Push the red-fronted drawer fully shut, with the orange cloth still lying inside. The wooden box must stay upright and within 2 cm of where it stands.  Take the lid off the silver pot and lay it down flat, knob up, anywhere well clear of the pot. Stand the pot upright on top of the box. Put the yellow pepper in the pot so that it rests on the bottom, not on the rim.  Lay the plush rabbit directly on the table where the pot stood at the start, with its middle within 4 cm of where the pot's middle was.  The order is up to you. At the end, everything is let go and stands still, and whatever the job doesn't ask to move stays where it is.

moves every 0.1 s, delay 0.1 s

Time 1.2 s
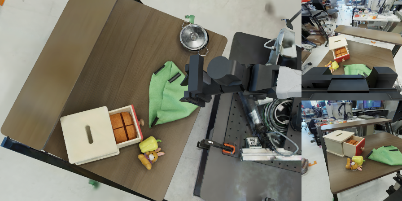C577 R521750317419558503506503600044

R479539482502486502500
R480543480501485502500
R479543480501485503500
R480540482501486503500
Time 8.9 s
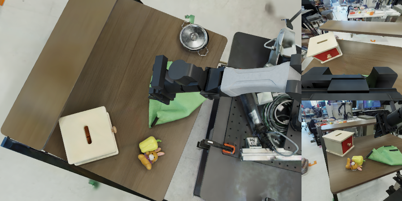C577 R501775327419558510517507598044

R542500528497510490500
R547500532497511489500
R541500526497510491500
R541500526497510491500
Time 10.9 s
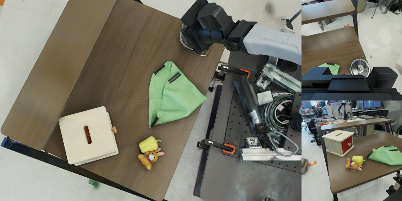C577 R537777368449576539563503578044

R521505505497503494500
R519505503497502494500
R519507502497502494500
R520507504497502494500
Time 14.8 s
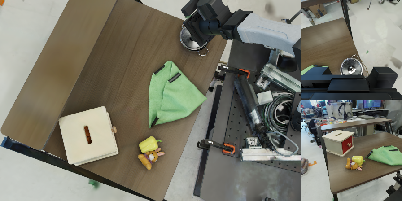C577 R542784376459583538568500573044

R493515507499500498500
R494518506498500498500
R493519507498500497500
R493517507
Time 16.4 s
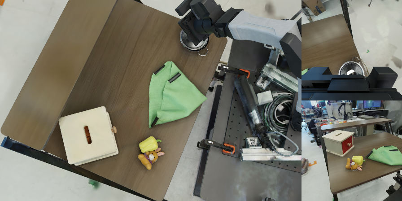C577 R539790379461585536568500573044

hold
R500500500500500500460
R500500500500500500460
R500500500500500500470
R501501499500500500491
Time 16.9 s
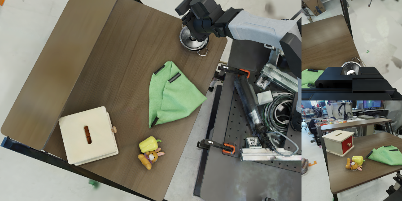C577 R539790379461584537568500573005

R502502498
R502502498
R502502498
R501495500500500501500
R499487501502500502500
R494478501503500504500
R489469502505499506500
R476469499505497506500
R462468495505494506500
R453469492505493506500
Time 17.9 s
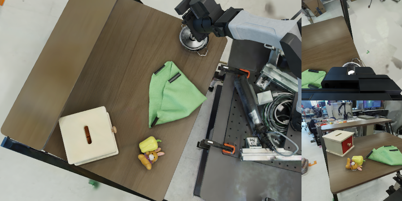C577 R537788379459583537567500574000

R450478488503492504500
R457493484500493500500
R462505482497493497500
R465509480496494496500
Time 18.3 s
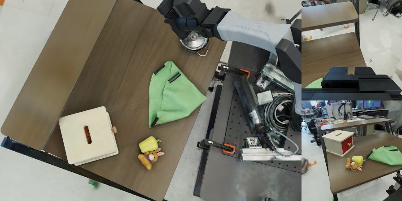C577 R519780378449577538560500580000

R463506480497493496500
R463502481498493497500
R466510482497494496500
R474518483496495494500
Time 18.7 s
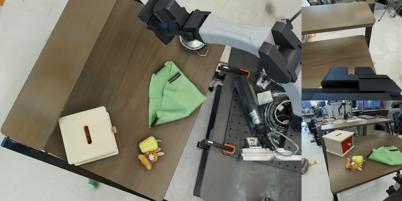C577 R505782375446578533553500585000

R483523485496496493500
R495526487495498492500
R501523489496499493500
R502518492496499494500
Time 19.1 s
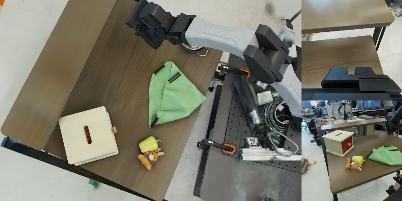C577 R498789372448580530550500587000

R500514494497499495500
R499510494498499497500
R500508493498499497500
R501508493498499497500
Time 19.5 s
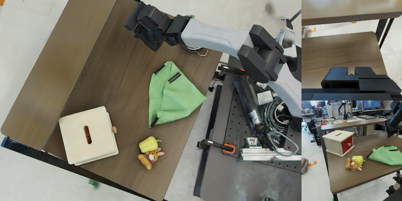C577 R498793372451582528550500587000

R500510493498499497500
R500512493498499496500
R499509494498499497500
R499505494498499498500
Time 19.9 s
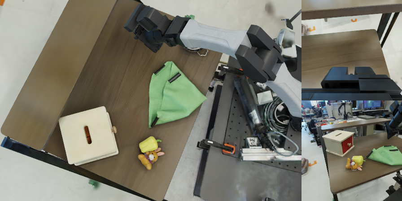C577 R499796372452583527550500587000

R500501494
R500499494
R500499494
R500499494
R500500495
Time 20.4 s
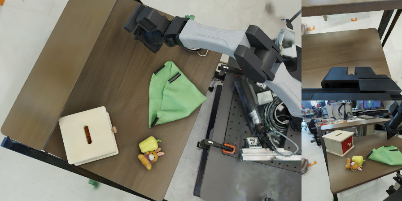C577 R499797372453584527550500587000

R499500495
R499500496
R500501497
R501502499
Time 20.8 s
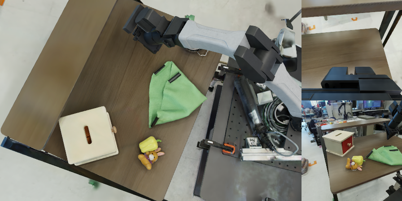C577 R498796371453584526549500587000

hold
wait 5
R498491502501501501540
R497483502502501503540
R495471504503501505537
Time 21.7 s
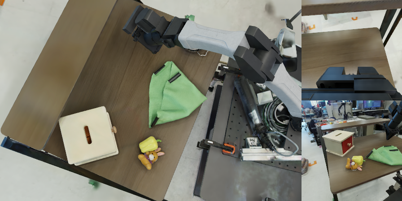C577 R499797370453585526549500587018

R493459505504501507515
R507453506505503508500
R520447508505505509500
R522448509505505509500
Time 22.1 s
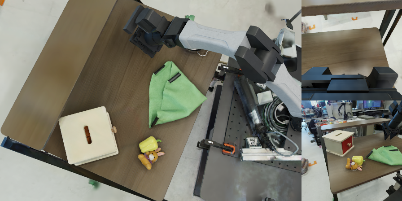C577 R501795369454585526549500587045

R523453513506506509500
R528462517506508509500
R536472514504509506500
R539474514504509506500
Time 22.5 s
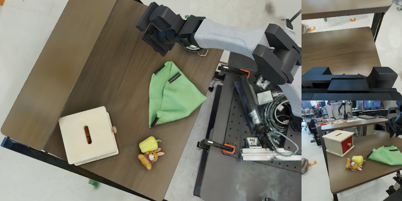C577 R510788369453584528552500586044

R538471515505509507500
R536470514505509508500
R536468514505509508500
R534469514506509508500
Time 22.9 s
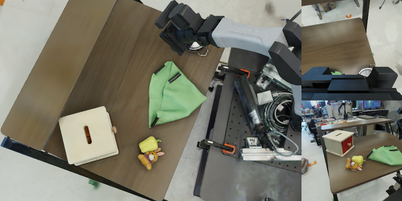C577 R525788369457585530558500582044

R532472513505509507500
R522475511505507507500
R517478511505506506500
R516479509505505506500
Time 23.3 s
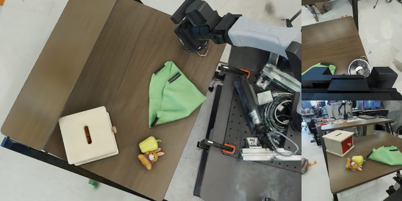C577 R536785371458585533563500578044

R517480508505505506500
R516479509505505506500
R513479509505504506500
R507479509505503506500
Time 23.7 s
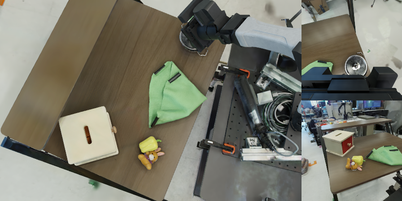C577 R541784371459585535565500576044

R507480508505503505500
R507481507505503505500
R510482506505503505500
R511482507505503505500
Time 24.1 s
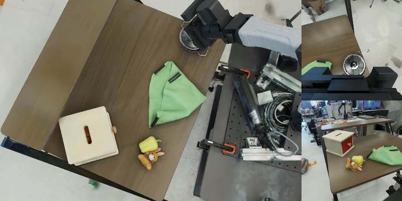C577 R543784371460584535566500575044

R508482508505503505500
R504481508505502505500
R501482507505502505500
R501482506505502505500
